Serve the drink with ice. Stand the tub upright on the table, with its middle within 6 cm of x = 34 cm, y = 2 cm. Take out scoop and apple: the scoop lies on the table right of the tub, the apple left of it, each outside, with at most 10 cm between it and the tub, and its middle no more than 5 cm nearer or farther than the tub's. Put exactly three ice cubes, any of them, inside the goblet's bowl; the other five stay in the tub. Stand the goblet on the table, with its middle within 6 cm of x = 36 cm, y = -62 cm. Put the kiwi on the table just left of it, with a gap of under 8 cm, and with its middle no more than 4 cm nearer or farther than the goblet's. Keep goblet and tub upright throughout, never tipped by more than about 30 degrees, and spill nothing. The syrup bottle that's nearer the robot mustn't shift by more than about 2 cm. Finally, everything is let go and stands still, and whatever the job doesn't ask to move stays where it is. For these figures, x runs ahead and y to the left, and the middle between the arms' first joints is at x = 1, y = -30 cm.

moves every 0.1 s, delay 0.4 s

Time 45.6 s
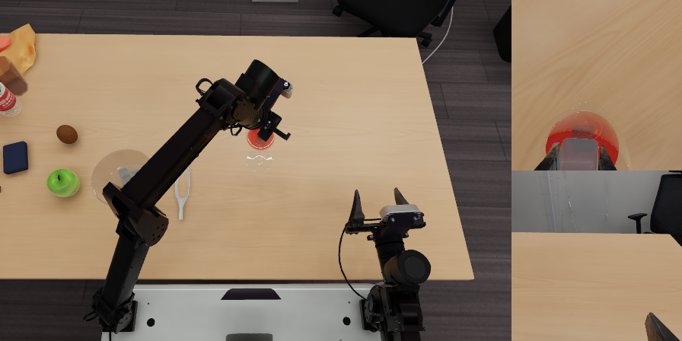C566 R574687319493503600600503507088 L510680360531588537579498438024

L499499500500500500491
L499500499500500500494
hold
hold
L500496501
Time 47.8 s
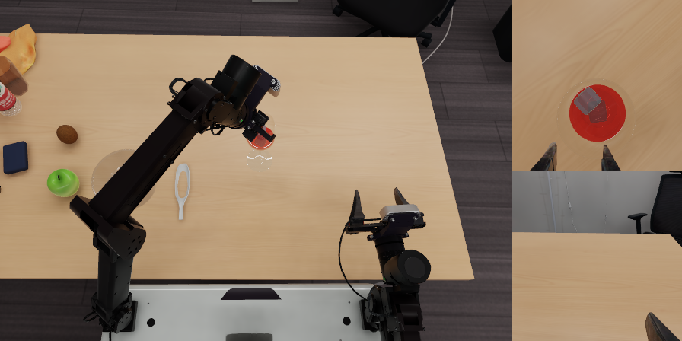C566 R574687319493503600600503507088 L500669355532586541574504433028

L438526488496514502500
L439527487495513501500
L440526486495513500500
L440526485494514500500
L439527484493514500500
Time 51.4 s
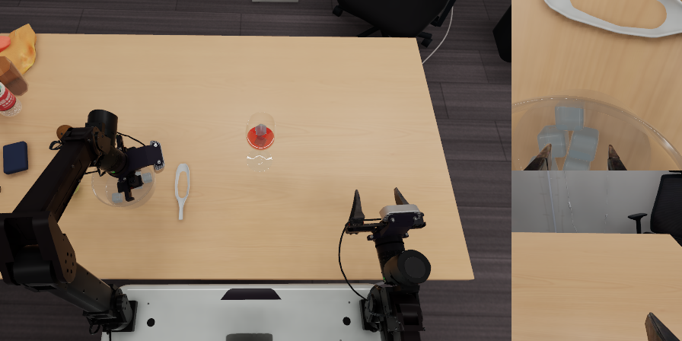C566 R574687319493503600600503507088 L429713338519598511528506404035

L499510506
L498506502
L497500504501500502482
L497500503501500502482
L497500503501500502489
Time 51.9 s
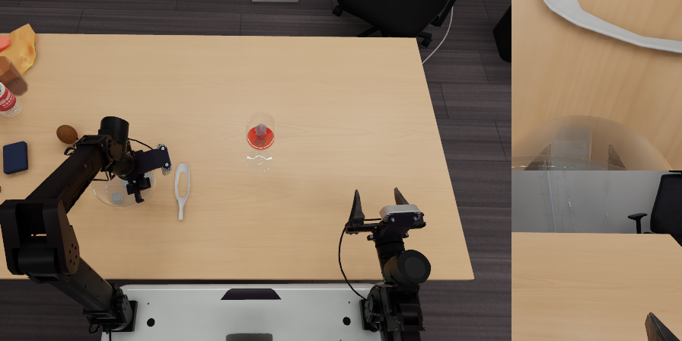C566 R574687319493503600600503507088 L431722340517598513530507405035

L497500503501500502493
L497500503501500502493
L498500502501500501493
hold
hold
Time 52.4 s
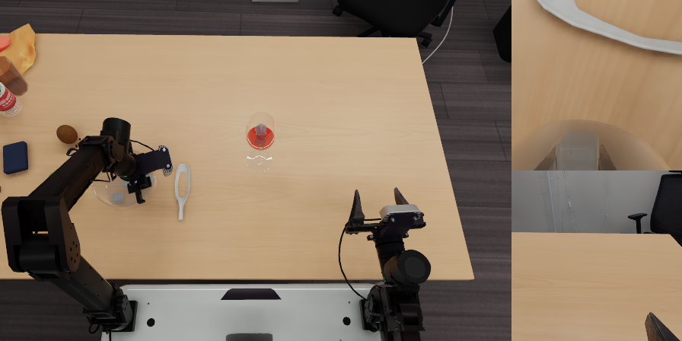C566 R574687319493503600600503507088 L431723341517598513530507405024

hold
hold
L498490498
L497481497500498499490
L496459495501497498490
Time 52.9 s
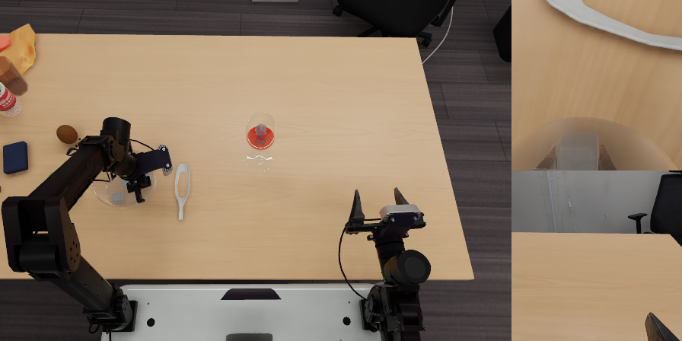C566 R574687319493503600600503507088 L430723341515598514530509405024

L497443493502496498504
L517439496503494495500
L537445500504492493490
L556454505504491491490
L563457510505488491504
L565460512505487491500
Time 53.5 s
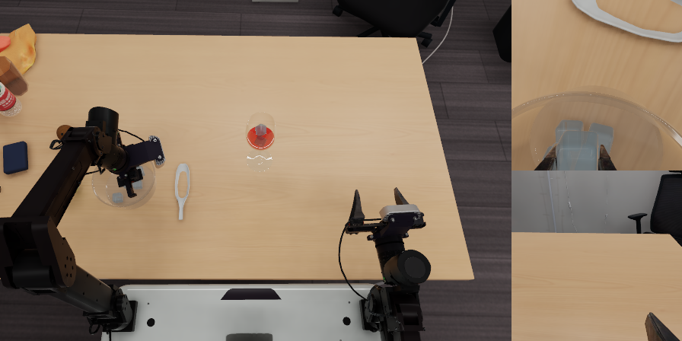C566 R574687319493503600600503507088 L429708341515597517534511407024

L563461513505486492490
L561463514504486493490
L562462514504486492504
L564468513503484490500
L566473511501483489490
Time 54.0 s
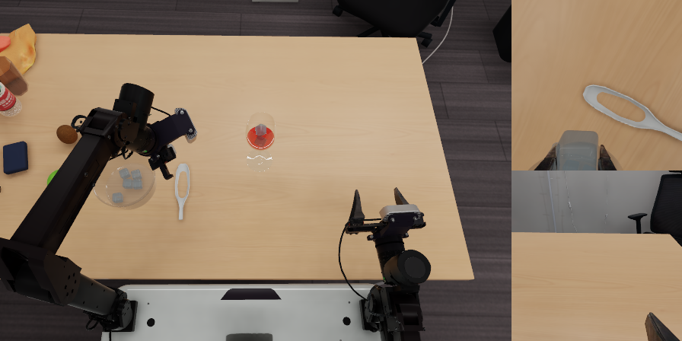C566 R574687319493503600600503507088 L456686345524593529547515413024

L565484508498482487490
L563491506496481486504
L546496504496484488500
L531498503497488491490
L513497503499493495490
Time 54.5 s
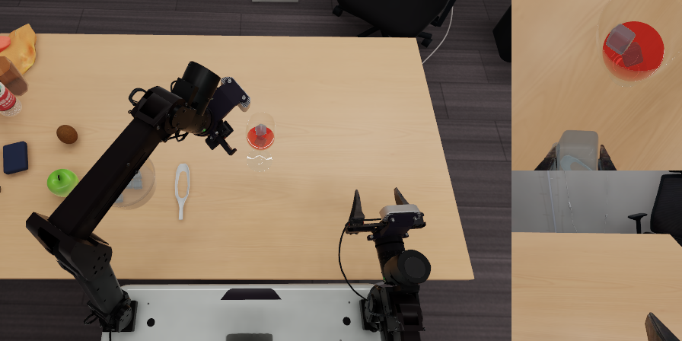C566 R574687319493503600600503507088 L488671352530587539565511425024

L504497502500497498504
L501497502
L500497501501499499490
L500498501
L500497501501499499504
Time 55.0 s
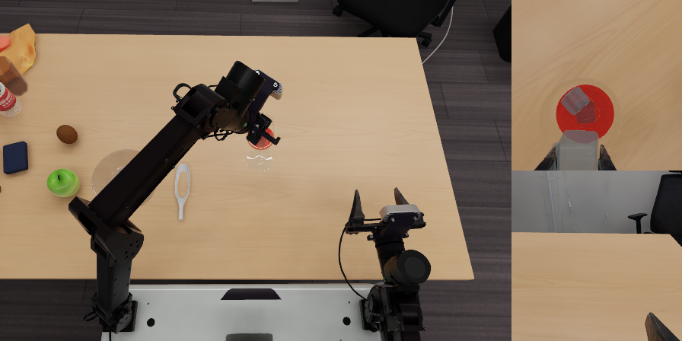C566 R574687319493503600600503507088 L505670354535585540578498437024

L500495501
L500495501501500499490
L500496501
L500498500501500500504
hold
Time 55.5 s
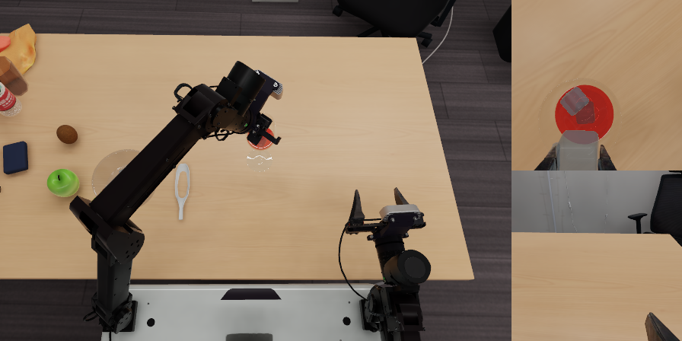C566 R574687319493503600600503507088 L505671354534585540578498438024

L499500500500500500490
hold
L500500500500500500504
L505501505
L509501511500500500490
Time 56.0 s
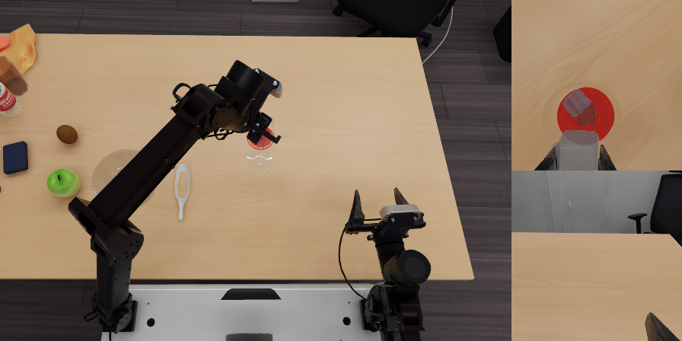C566 R574687319493503600600503507088 L505670354535584541578498438024

L509510511498500502490
L506520508496500504504
L504524505495500504500
L503523505496500503490
L503520504496500503490
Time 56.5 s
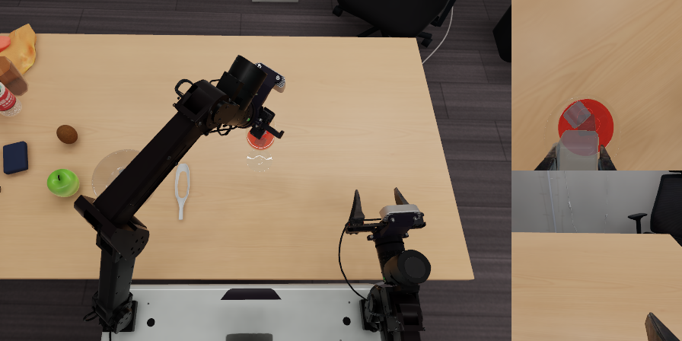C566 R574687319493503600600503507088 L507668357536583543578498438024

L503519504496500503504
L502514502497500502500
L500508500498500501490
L500504500499500500514
L500504500499500501505
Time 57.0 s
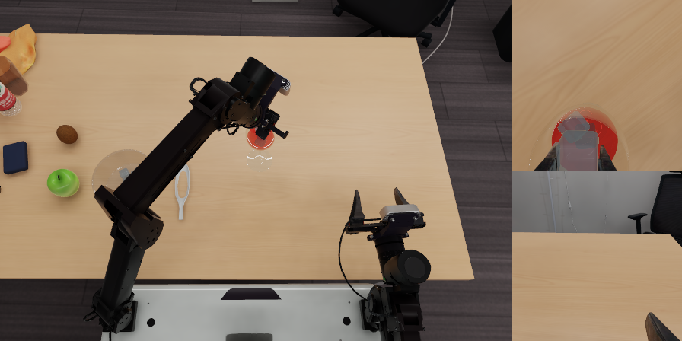C566 R574687319493503600600503507088 L509676360532586539579498438024

L500502500
L500502500
L499505499
L500504499
hold
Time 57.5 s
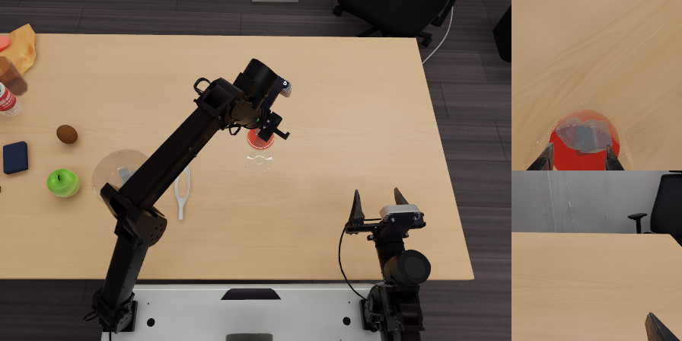C566 R574687319493503600600503507088 L510678360531587538579498438031

hold
hold
hold
hold
L498492498501500499500
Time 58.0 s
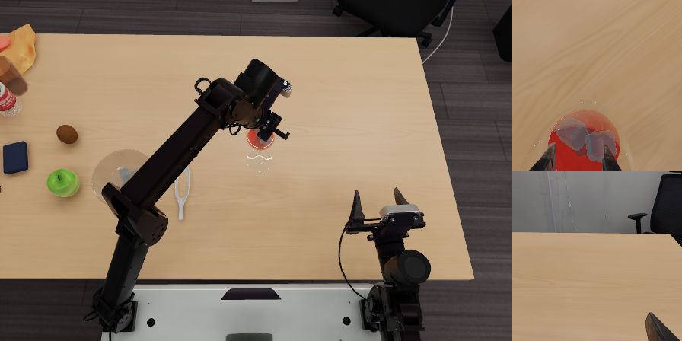C566 R574687319493503600600503507088 L510679360531588537579498438029

L497485496502500498500
L493475493504500496500
L490468491505500495500
L477474496504496497500
L464486501501493499500
L445496504499489501500
L433498506499486501500
L429500505501484500540
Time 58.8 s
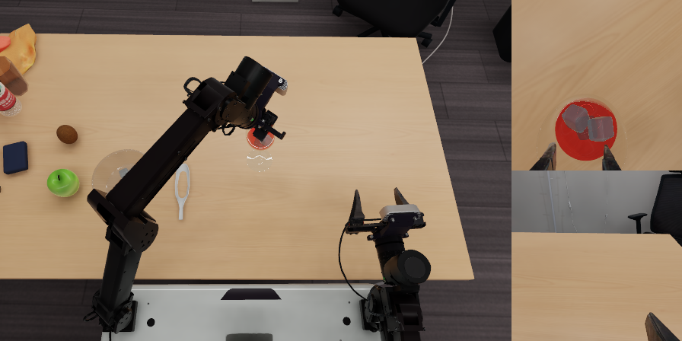C566 R574687319493503600600503507088 L506672357533586540579498439029

L430505506503484499540
L432511506504483499530
L432513507506483499511
L432513507507482500500
L431513508507482500500
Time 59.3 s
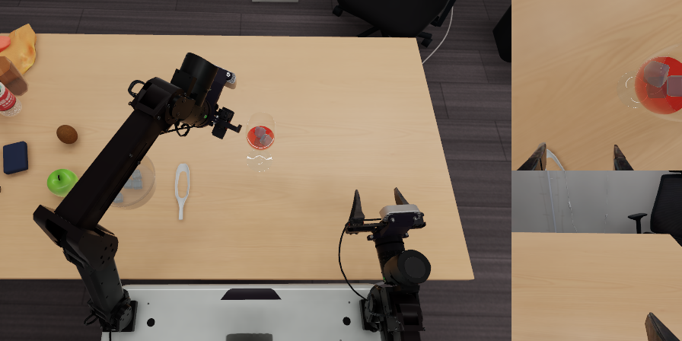C566 R574687319493503600600503507088 L478672358523587543589498455051

R492500504499498500500 L431513508507482500500
R484499507498496499500 L430514508506482500500
R467495515498491498500 L431513507507482500500
R455491521498488498500 L431513507507483500500
R443487526499485498500 L432513506507484500500
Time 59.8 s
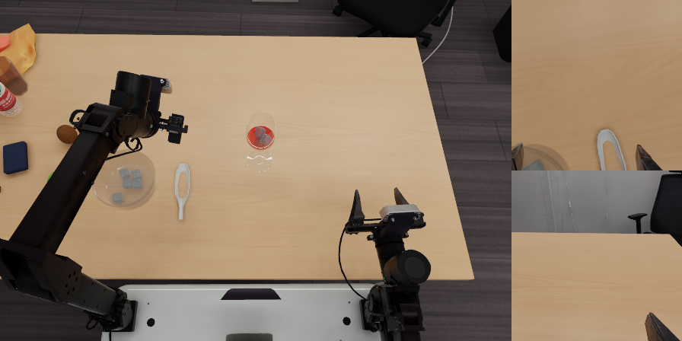C566 R573687320492504600600503508088 L445680359509585552599500483071

R438485528499485498500 L431513507507484500500
R436485529499484498500 L431513506506484500500
R436487529498484498500 L431515507506484500500
R439489526497484498500 L436516505505485500500
R441492523497484497500 L441514505505486500500
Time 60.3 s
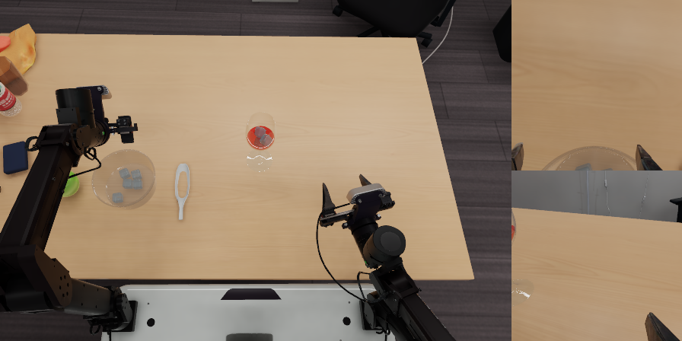C566 R552689328472515595596501528088 L411689361492581558599500514071

R457495516497487498500 L457509505504490500500
R471499510497491498500 L470505505504493500500
R485499504499495499500 L486499505503497500500
R494500502 L494497504503499501500
L499497503
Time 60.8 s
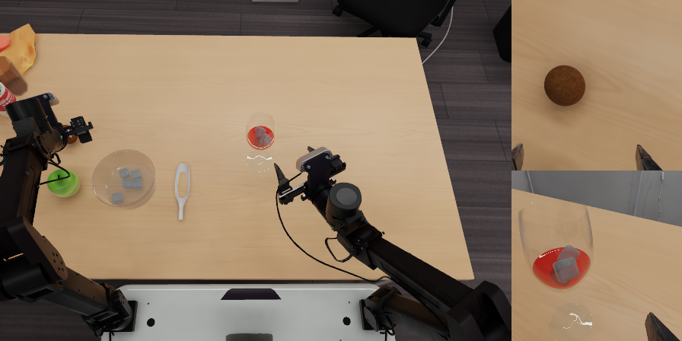C566 R524685341451522584587500550088 L381697362476578558592499538071

R499498500 L499497502
R499497500 L500498502
R499497500 L500498501
R499497500 L500498501
R500497500
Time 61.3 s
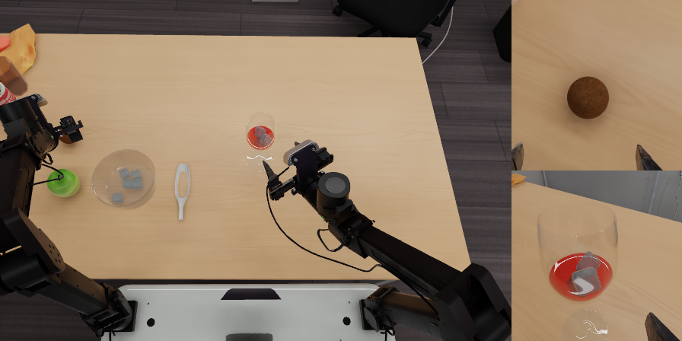C566 R519685343447525581584500555088 L375698363474576559591499542071

hold
hold
hold
hold
hold
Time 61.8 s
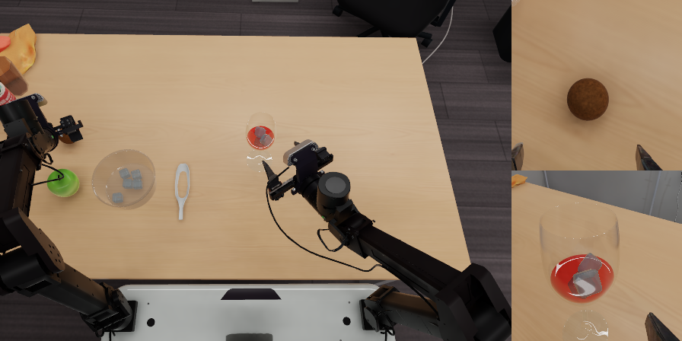C566 R519685343446524581583500555088 L375698363473576559591499542071

hold
R495501506 L499507503
R491502512 L497515506
R486505520 L495530513
R483506523 L495542517
R484506522 L494539517
R487505520 L494530517
R489505519 L492522517
R489506519 L491520518
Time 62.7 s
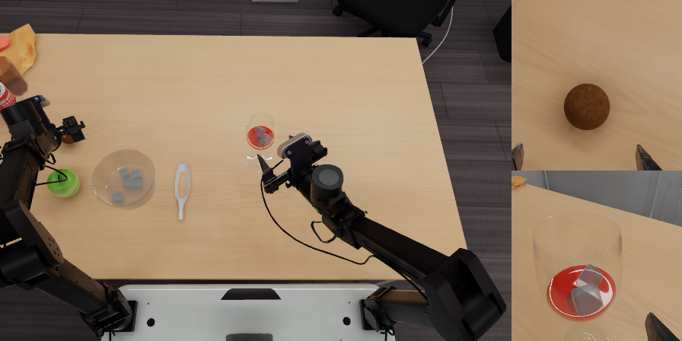C566 R515685348446524581583500556088 L374704366473575560591498542071

R489506517 L492518517
R490506515 L493517514
R495504509 L496510508
R499502503 L498504504
R500501501500500500478 L499500502500500500467
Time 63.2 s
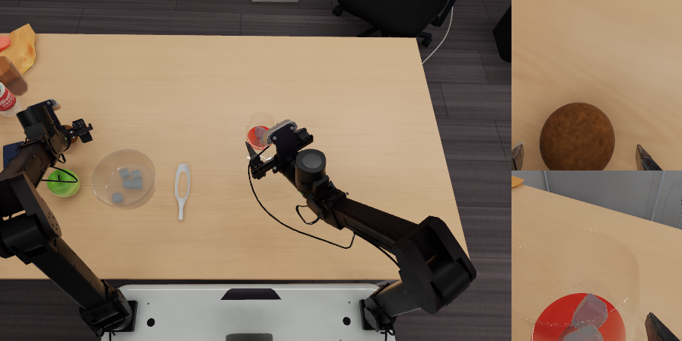C566 R508687358446524581583500556088 L371717373474576560591498542071

R500501501500500500478 L499501502500500500467
R500501500500500500487 L499502501500500500479
R500501500499500500490 L499502501500500500494
R500501500499500500490 L499502501
R501502500499500500490 L499502500
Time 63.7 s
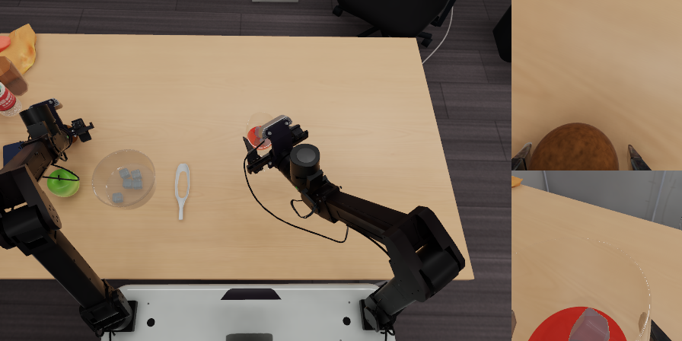C566 R506688361446524581583500556078 L370720376474576560591498542053

L500502499
L500502499499500499506
hold
hold
L500501498
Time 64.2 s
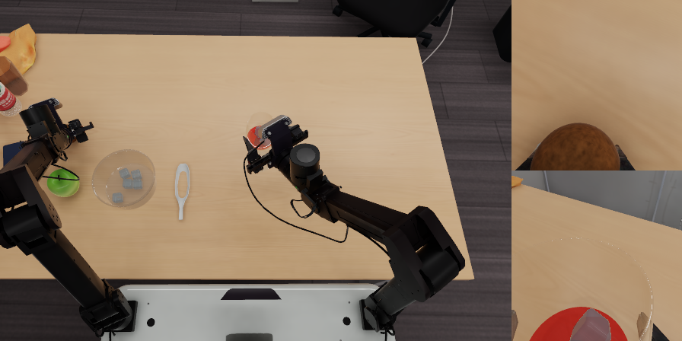C566 R506688361446524581583500556077 L370720376474575560591498542043

L500501499
L501501499
L501501499
hold
hold
hold
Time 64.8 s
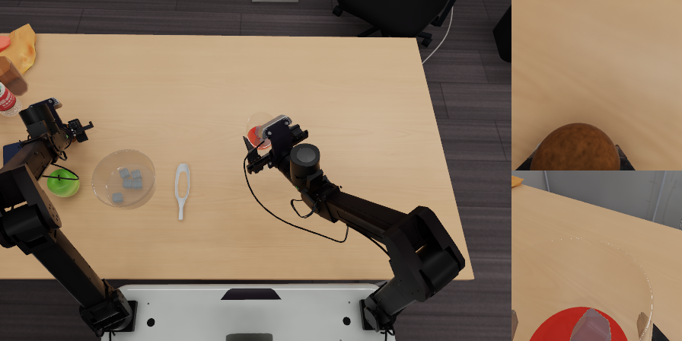C566 R506688361446524580583500556077 L370720376474576560591498542043

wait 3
R501495500 L502493497
R501489500 L503484495
R514484497500501500490 L519473492500503500500
R525478495 L532463495503506501500
R543479493504503501490 L552468501504509502500
R551480491506503501490 L564481504504510502500
R556484490506502500490 L572492503503510501500
R557484490506501500490 L571492504504509501500
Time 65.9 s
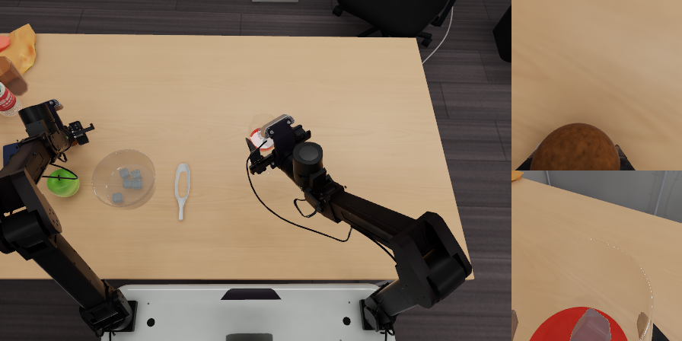C566 R509688359446528579583501556077 L374717373477579557592498540043

R557484489506500500490 L568488506505508502500
R556486488506500500490 L568487507506508501500
R555487487506500499490 L568488507506508501500
R555488487506500499490 L569489506505507501500
R554488488506499498490 L570489506505507500500
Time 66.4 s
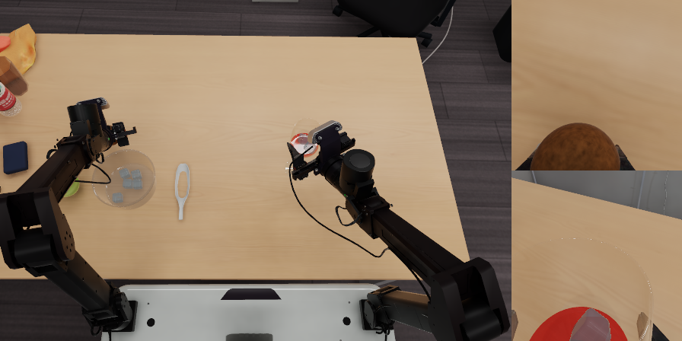C566 R536686354451529582586502551077 L407714371488579560597498523043

R552489488505499498490 L570490506505508500500
R541492490505498498490 L569492503504508500500
R532495492505497497490 L570492499504508500500
R517499496506497497490 L570492494504508500500
R506504499505497497490 L569492491504508499500
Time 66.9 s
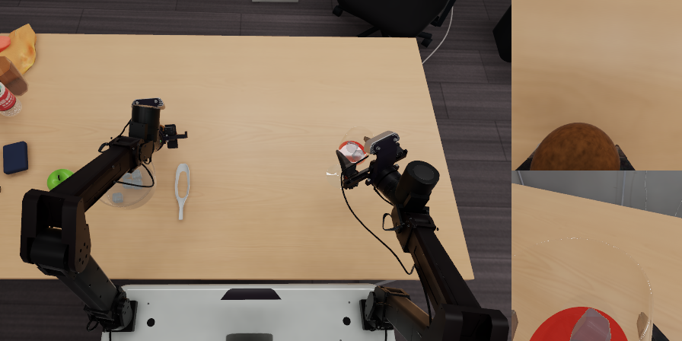C566 R565685348454528584588503547077 L442712371497578562600498507043

R500504501506497497490 L567492486503507499500
R499502502506497497490 L567492483504507499500
R500500502505499497490 L567492481504507499500
R501499502503500498490 L568492480504508499500
R501499502502500498514 L567491480503508499500
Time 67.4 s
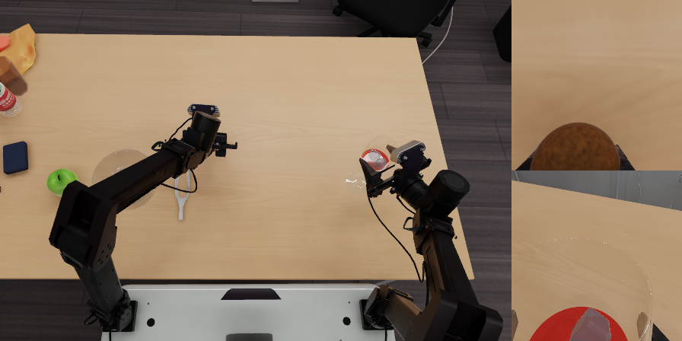C566 R576688344454527584588504547077 L476712366508578562599498490043

R501499502502500498511 L567491480503508499500
R501499501501500498509 L567492479503507499500
R501498501 L567492479504507499500
R505497495 L567492479504508498500
R508495488 L568491479503508498500
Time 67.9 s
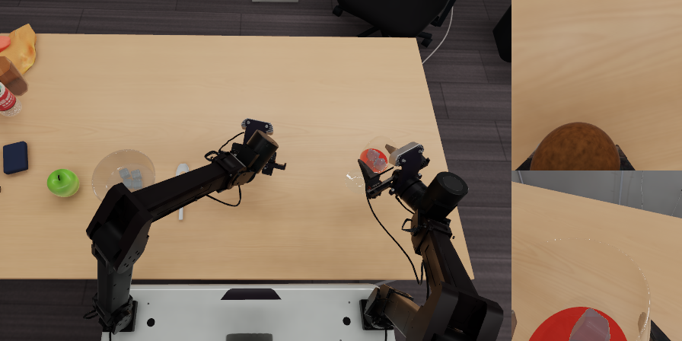C566 R576689345453525585587501549082 L508712354518578560597498474043

R512492476 L558497486503507498500
R515493468 L549503491503506499500
R516493464 L529512504503503499500
R515494462 L516516513503501499500
R511494468 L508510515503500498500
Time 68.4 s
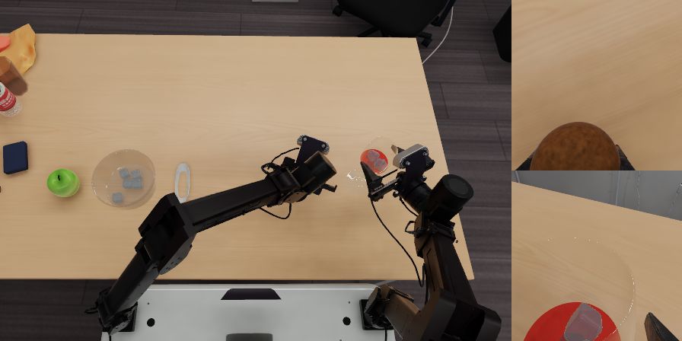C566 R579687342454524585588499547087 L541712342528578557591497459043

R507495475 L508503514504500497500
R501498486 L507499509503500497500
R497498494 L505498506502500498500
R497498499 L503498504502500499523
R498497499 L502498504502500499523
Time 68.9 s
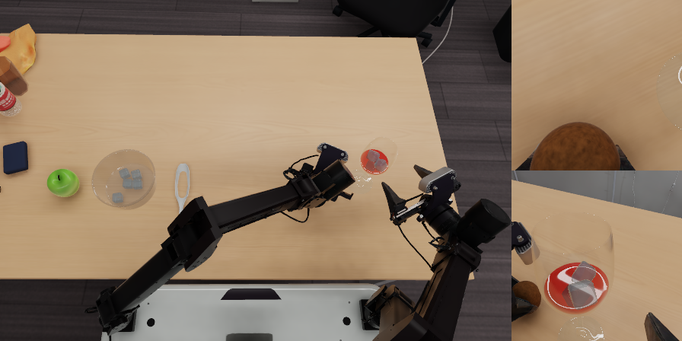C566 R588683327455525586589499546087 L551720343530578556589498455043

R498497499 L502497504502500499515
R498498499 L502495504
R498499500 L502495503
L502496503
L501497502
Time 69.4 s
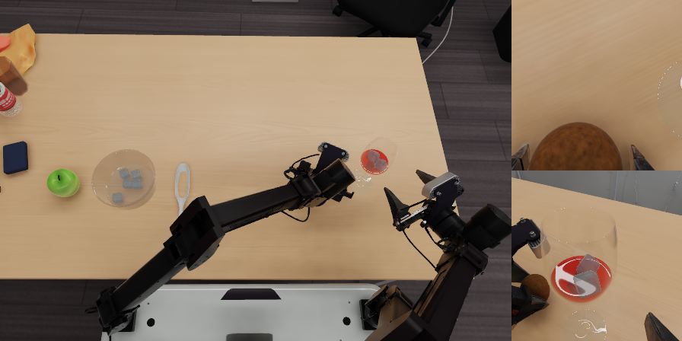C566 R588683325454525585588499548087 L552721344530577556589498455064

L500497501
L500499501
hold
hold
L497492494
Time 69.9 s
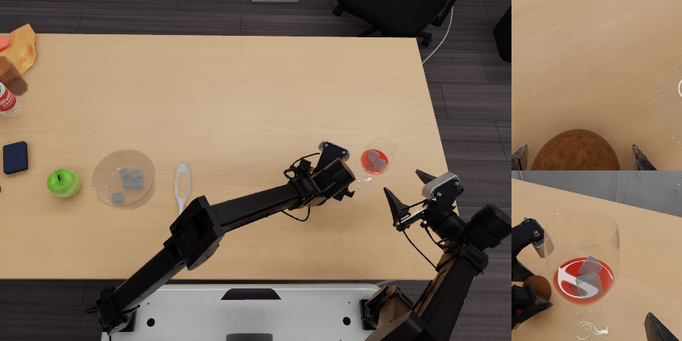C566 R587683325453525585588499548087 L552720344531576557589498455066

L494485489
L490470478
L487459470
L488464473
L490474479
